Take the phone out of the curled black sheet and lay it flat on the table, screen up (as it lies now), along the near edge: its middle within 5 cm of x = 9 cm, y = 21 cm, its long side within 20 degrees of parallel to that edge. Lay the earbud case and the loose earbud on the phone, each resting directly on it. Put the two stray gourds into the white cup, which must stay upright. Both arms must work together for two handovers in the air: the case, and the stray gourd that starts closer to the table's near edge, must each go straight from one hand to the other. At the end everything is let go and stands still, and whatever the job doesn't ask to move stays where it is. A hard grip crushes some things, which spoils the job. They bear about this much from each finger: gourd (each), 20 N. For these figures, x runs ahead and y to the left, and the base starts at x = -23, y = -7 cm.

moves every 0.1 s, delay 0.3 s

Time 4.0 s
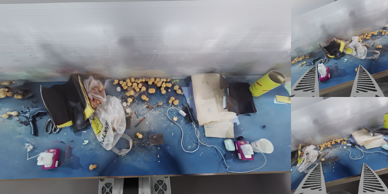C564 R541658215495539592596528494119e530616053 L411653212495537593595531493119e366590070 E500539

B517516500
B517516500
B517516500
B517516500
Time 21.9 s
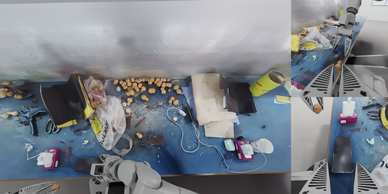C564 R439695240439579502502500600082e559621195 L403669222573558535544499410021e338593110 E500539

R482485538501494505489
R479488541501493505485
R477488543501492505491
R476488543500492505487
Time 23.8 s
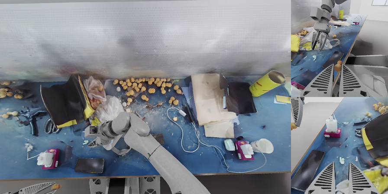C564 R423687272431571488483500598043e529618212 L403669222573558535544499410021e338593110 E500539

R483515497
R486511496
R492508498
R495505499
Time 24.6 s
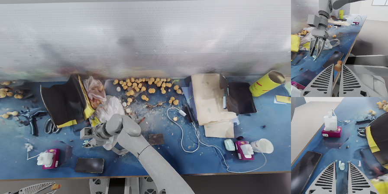C564 R416694271431571486480500598037e520619211 L403669222573558535544499410021e338593110 E500539

R500501500500500500494
R500501500500500500494
R500501500500500500494
R499501499500500500494
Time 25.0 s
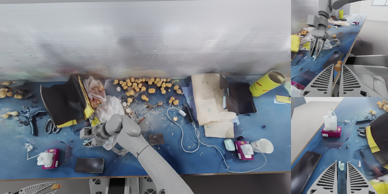C564 R415694271431571486480500598026e519619211 L403669222573558535544499410021e338593110 E500539

R499501500500500500494
R500501500500500500494
R500500500500500500495e503497502
R500500500500500500495e503497502
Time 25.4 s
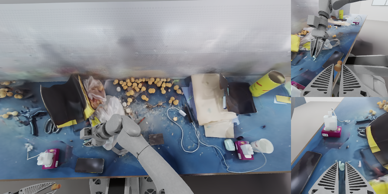C564 R415695271431571486480500598017e519619211 L403669222573558535544499410021e338593110 E500539

R502500502
R502500502
R501500502500500500507
R501500502
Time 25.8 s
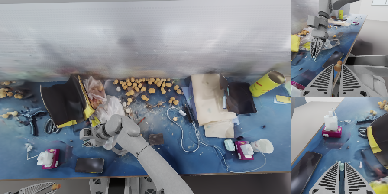C564 R415695270431571486480500598013e520619212 L403669222573558535544499410021e338593110 E500539

hold
hold
hold
R501497501
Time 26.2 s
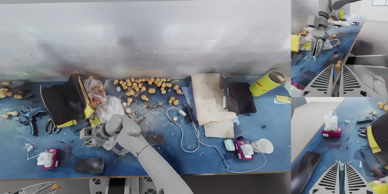C564 R415695270431571486480500598013e519619212 L403669222573558535544499410021e338593110 E500539

R501494501
R505488496
R508483491
R514483483
R518484477
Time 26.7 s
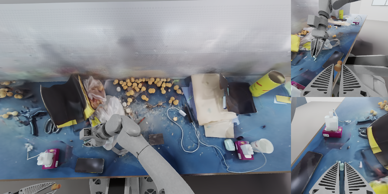C564 R415694269431571485479500598013e522619212 L403669222573558535544499410021e338593110 E500539

R522491472
R524496470
R524499468
R524500467
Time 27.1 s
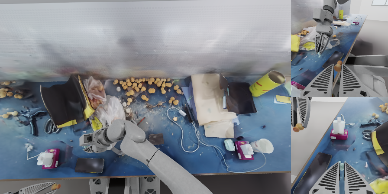C564 R419688263431571486479499598013e533618211 L403669222573558535544499410021e338593110 E500539

R523501468
R522501470
R516501478e520504482
R511501486e513504486
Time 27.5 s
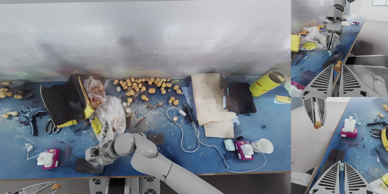C564 R430687249431571486479499598013e550618204 L403669222573558535544499410021e338593110 E500539

R506503490
R503501496
hold
hold
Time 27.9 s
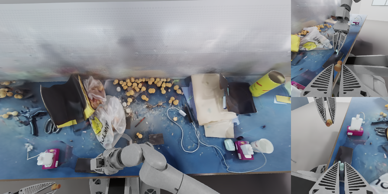C564 R435687241431571486479499598013e558619198 L403669222573558535544499410021e338593110 E500539

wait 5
R500503501
R500506501
R499511500
R498514498
R499512498
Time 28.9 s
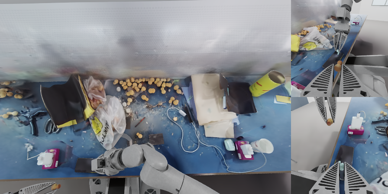C564 R436687241431571486480500598013e558619198 L403669222573558535544499410021e338593110 E500539

R499508498
R499504498
R499502498
R499502499500500500520
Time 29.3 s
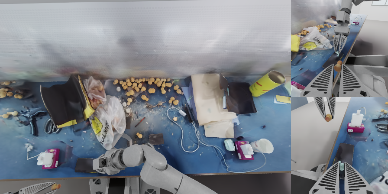C564 R436691241431571486480500598013e558620197 L403669222573558535544499410021e338593110 E500539

R499502499500500500520
R499502498500500500512
R499501498
hold
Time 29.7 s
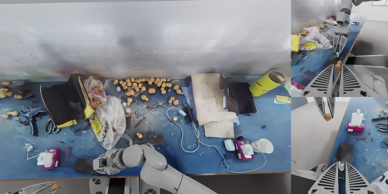C564 R436692241431571486481500598025e558621197 L403669222573558535544499410021e338593110 E500539

hold
hold
R502497501
R505492501
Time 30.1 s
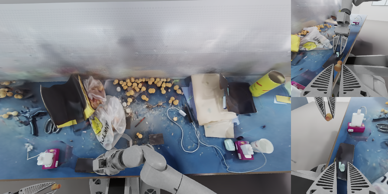C564 R436692241431571486480500598031e558621197 L403669222573558535544499410021e338593110 E500539

R514485505500502500500
R522479509501505501500
R537484517501511502505
R549491523501515503505
R556496524501518503506
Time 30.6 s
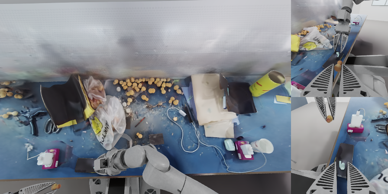C564 R438689241431571487481500598031e560619196 L403669222573558535544499410021e338593110 E500539

R558496524501519504505
R559497524501519504506e527489458
R559497524501519504500e522489460
R558503518499519504505
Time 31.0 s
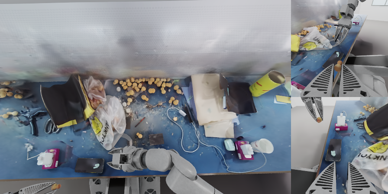C564 R457684252426567504504498600036e574614184 L403669222573558535544499410021e338593110 E500539

R558502520500519503500
R557498524501519503506
R555497524501519504505
R540505521502518504500
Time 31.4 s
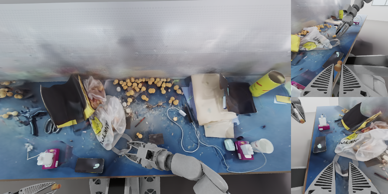C564 R479682263426563525531498595042e583608169 L403669222573558535544499410021e338593110 E500539

R525513517502517503500
R509515507500512503500
R499511503500508502500
R496505501500504501500
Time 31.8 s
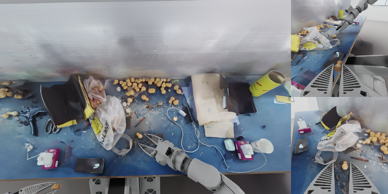C564 R496682272431558544552498585046e588602161 L403669222573558535544499410021e338593110 E500539

R496501500e499506497
R498499500e499505497
R499508493
R499504496
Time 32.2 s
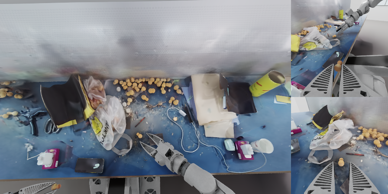C564 R498686275437556553563499577046e588604159 L403669222573558535544499410021e338593110 E500539

hold
hold
R497502503
R495506504
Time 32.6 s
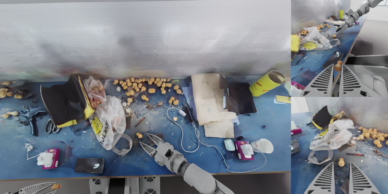C564 R498687274437557552563499577046e587605159 L403669222573558535544499410021e338593110 E500539

R491512508500500500495
R488516512500501500495
R489515511500501501494
R491511509
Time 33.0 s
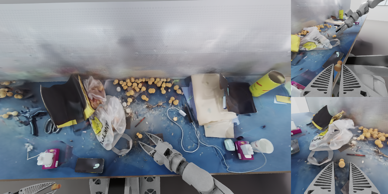C564 R496689275436557552563500577045e586607160 L403669222573558535544499410021e338593110 E500539

R495506506
R497504503e495511499
R499503501501500499495e496509497
R499508495499500499495
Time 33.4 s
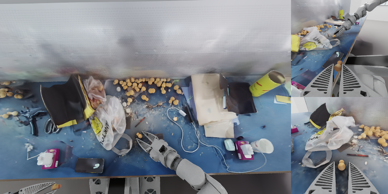C564 R492694279436556553564501577039e583614162 L403669222573558535544499410021e338593110 E500539

R500505497499500500494
R501500502500500500494
R501500501501500500494
R501499502501500500494
